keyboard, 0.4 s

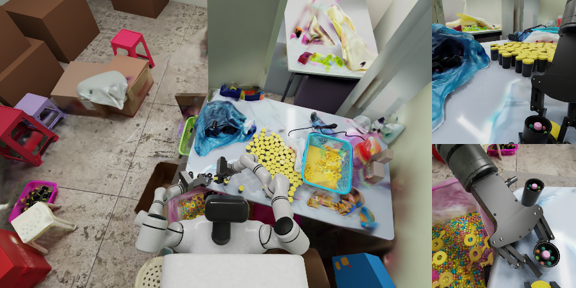R 36 1313 533, -50 86 3, 7 0 100, 28. L -7 1314 538, 77 37 51, 56 0 -83, 29. Camera 1332, 2 86 51, 100 -3 0

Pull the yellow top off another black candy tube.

R> z18 L> z17
